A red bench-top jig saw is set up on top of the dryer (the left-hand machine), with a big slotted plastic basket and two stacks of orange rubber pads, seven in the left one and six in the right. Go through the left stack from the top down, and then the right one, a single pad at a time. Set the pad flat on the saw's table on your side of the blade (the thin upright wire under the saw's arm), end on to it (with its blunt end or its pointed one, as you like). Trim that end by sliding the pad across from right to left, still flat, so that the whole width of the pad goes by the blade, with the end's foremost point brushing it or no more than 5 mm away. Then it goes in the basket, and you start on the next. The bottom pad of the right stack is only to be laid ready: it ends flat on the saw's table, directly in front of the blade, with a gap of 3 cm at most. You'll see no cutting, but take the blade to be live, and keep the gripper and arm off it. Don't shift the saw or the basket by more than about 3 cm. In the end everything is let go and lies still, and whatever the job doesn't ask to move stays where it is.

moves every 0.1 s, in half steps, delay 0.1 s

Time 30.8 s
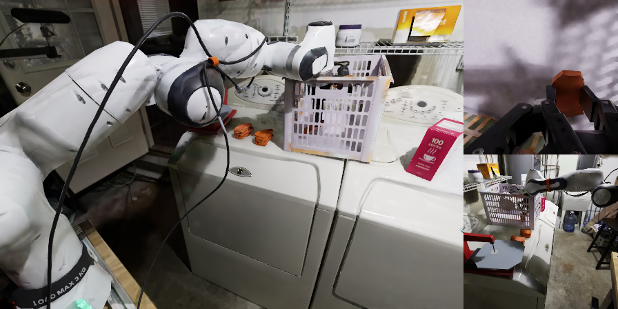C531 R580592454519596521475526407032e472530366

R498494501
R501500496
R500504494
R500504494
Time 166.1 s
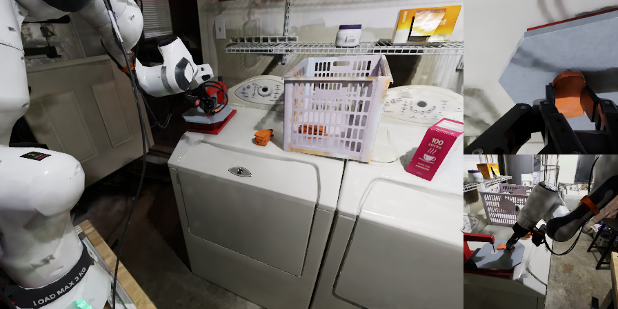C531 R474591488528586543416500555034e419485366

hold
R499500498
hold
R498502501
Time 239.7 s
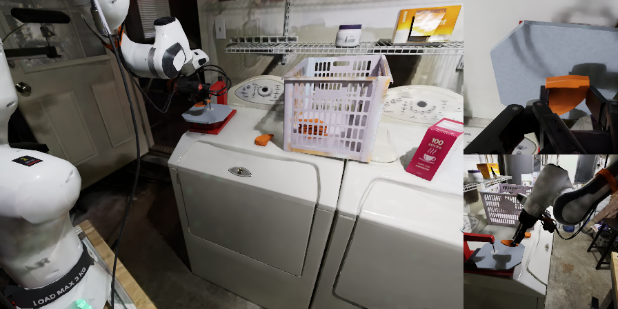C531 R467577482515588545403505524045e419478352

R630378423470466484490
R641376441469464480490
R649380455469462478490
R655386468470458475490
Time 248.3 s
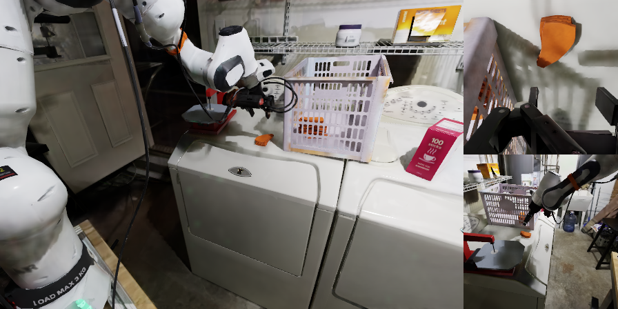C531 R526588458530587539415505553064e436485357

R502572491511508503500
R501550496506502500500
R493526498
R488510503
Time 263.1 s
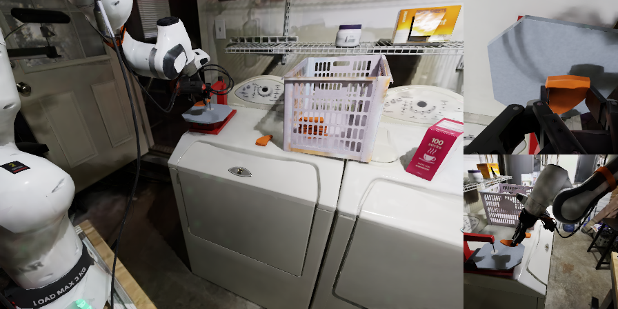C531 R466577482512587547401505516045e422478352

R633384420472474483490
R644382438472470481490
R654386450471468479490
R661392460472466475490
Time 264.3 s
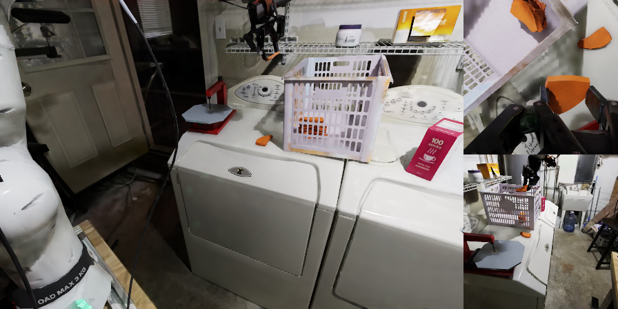C531 R535530455532591525415539464045e435481349

R682498519478456475490
R663526524479454477490
R646548529479454479490
R620578534479452483490
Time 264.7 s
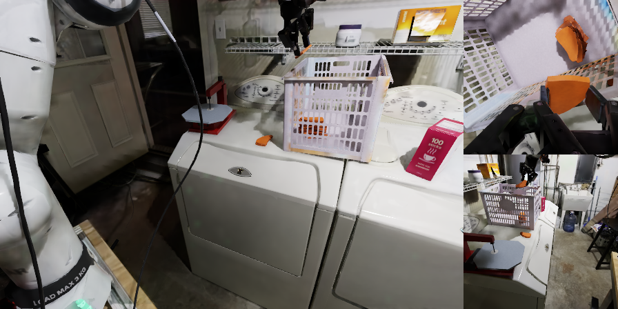C531 R560529454539589523431545444045e448491357

R599598540480450487490e594628552
R576618541479448491490
R563630538479448493490
R547638532480448495490
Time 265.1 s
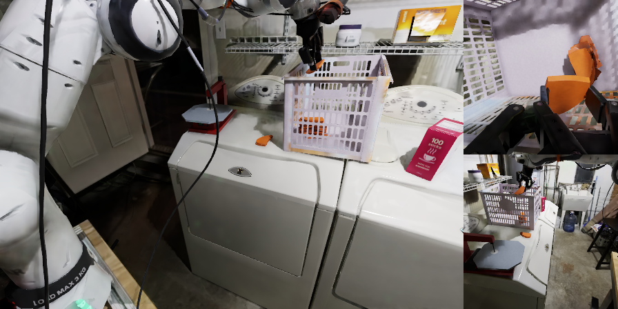C531 R572543456538590523449541424045e458503363

R535642529480450495490
R523636523480454497490
R515630516482456501490
R509610508484462502490
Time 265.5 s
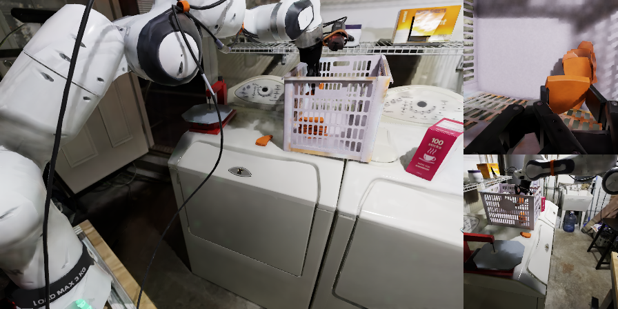C531 R575563458533592520469531410045e464513365

R506592500488468503490
R506568498492476502490
R503550497494482502490
R502534499496488501490
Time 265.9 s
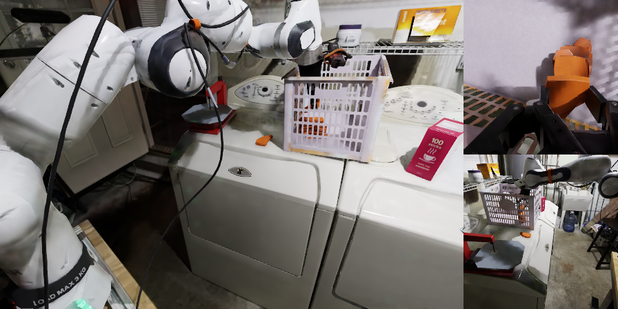C531 R575576458528594518481524405045e466517366

R502522501498492501490
R504516505
R504516505
R504516505
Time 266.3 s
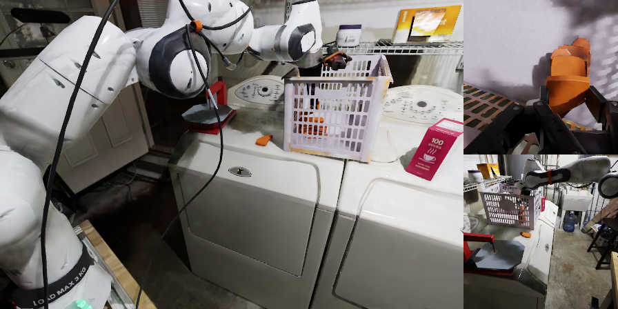C531 R575577457528594518484523404045e466518366

R504516505
R504514505
R505510503
R505504505
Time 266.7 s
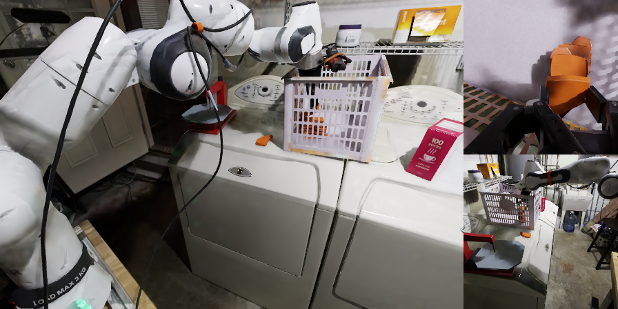C531 R575579457527595518485522404045e467518366

R505500503
R505498503
R504500501
hold
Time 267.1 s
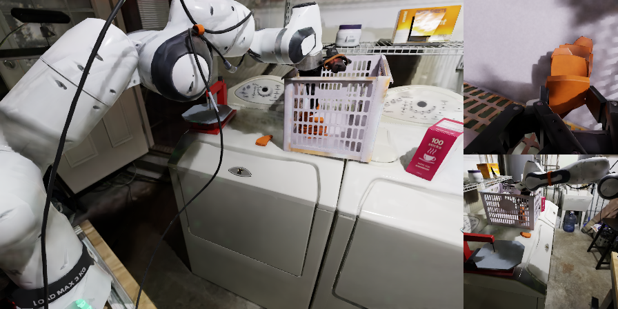C531 R575579458527594518486523404045e467519366

hold
hold
hold
hold
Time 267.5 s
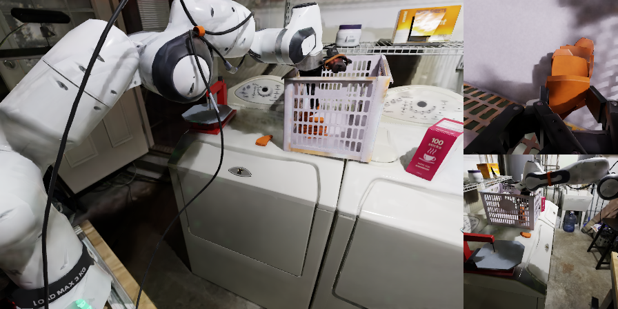C531 R576579458527594519486523404045e467519366

hold
R499500498500500500514
R499500498500500500514
R498500499500500500514
R498500501500500500509
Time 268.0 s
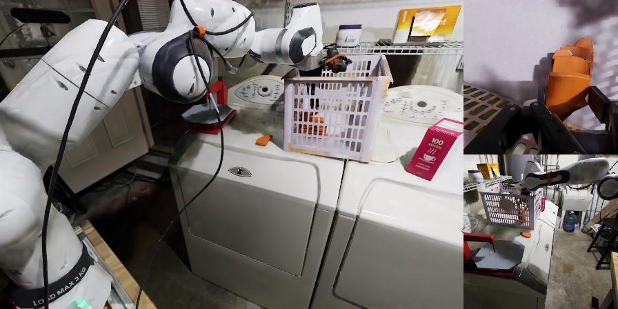C531 R576579458527594518485523404054e467519366

hold
hold
R496498501
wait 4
R498474509504506501500
R500450515508514500500
R498410521516524499500
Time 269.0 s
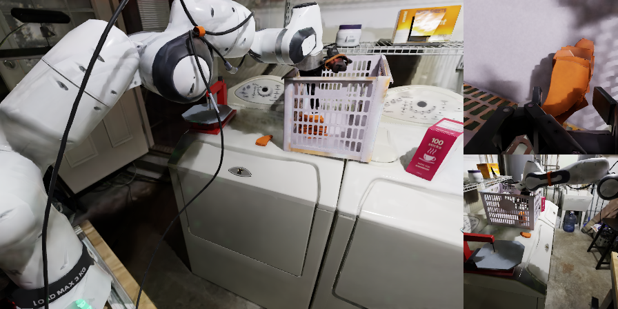C531 R576579458528594519485524404059e467519366

R490382524521532500500
R478358519524540504500
R465344510525546507500
R449344498523552514500
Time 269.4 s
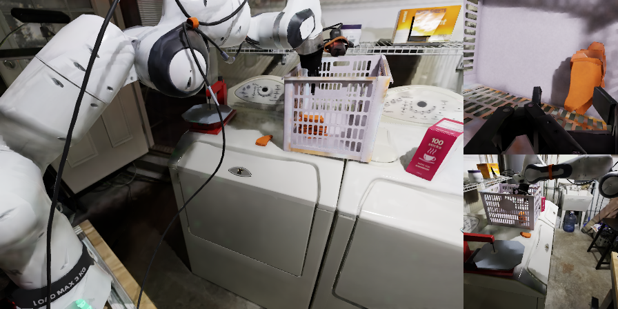C531 R576563462533591525474534410059e465516366

R438348488522554519500
R423366485521558523500
R412382484520560527500
R393418483521564529500
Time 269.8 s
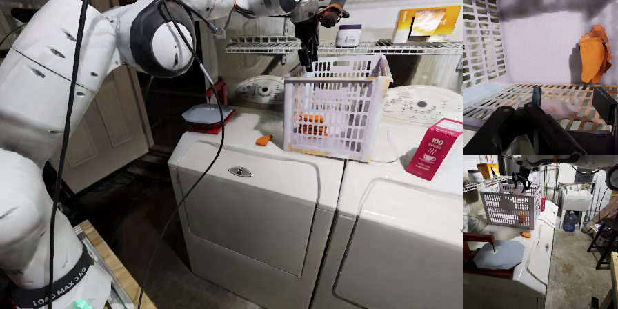C531 R569540463535590528451543424059e460507364

R380448482521566531500
R365490480522568533500
R357518479526570534500
R355552475528572534500
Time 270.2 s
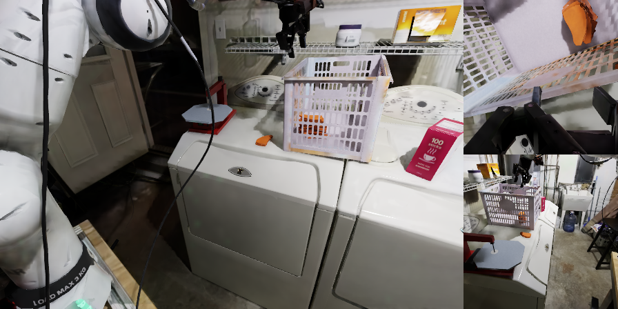C531 R554531465532590528426543448059e451496361

R355578467532572530500
R364606460532572530500
R370624454534572530500
R387640447535570529500
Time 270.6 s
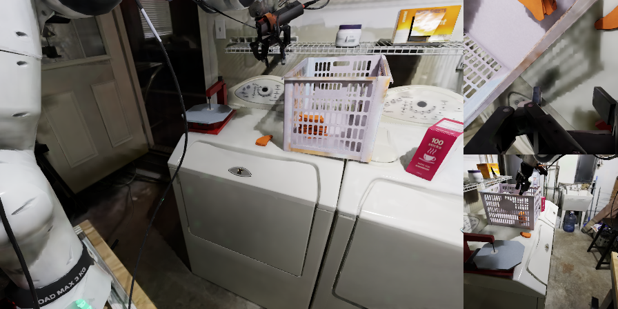C531 R536541466530590532409537481059e440485354

R404648446537570527500
R430654443536566525500
R451656445534564526500
R477652448532558526500
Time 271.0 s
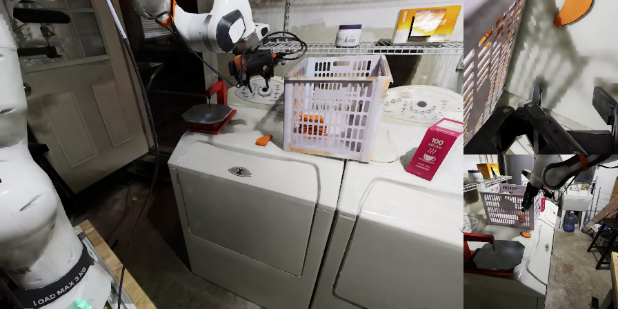C531 R524564463531587538405527516059e433480350

R495646454531554527500
R517634466526546524500
R535626476523540523500
R540608488516530520500
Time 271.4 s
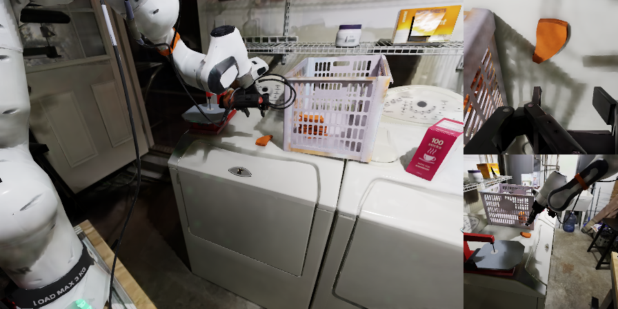C531 R521586456530585543409512541059e436482351

R543592498511520518500
R537566504508510512500
R533544513505506509500
R525522516504504507500
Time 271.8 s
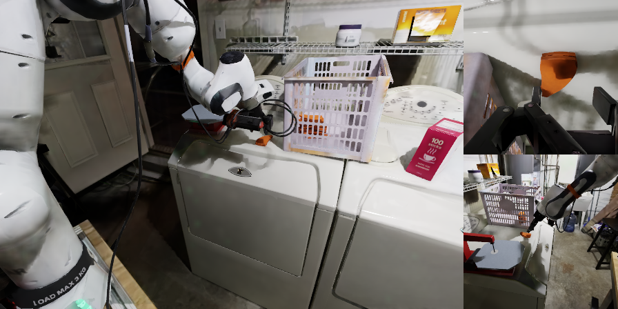C531 R525600454528586544413503550059e442486355

R519508515504502505500e526516503
R515502515e521512500
R515500510
R517500508
